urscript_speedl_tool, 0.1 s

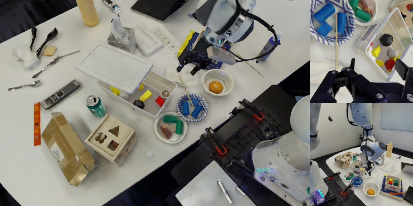R 130 709 504, -49 82 -28, -82 -55 -17, 76. Camera 896, 0 89 45, 100 0 0

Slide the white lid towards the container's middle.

speedl(in_tool([-0.016, 0.103, 0.082, -0.48, 0.00, 0.33]), a=5)
rq_move(32)
